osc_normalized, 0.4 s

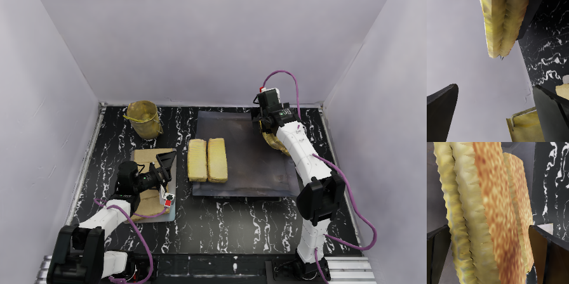R 485 -221 203, 63 -23 -74, -1 -96 29, 88. L 351 164 159, 52 -82 -24, -4 26 -97, 87. Camera -82 31 985, 53 -2 -85, 0 -100 3

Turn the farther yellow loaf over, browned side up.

[0.003, 0.002, -0.002, 0.001, -0.004, 0.002, -0.98, 0.000, 0.000, 0.000, 0.000, 0.000, 0.000, -0.98]
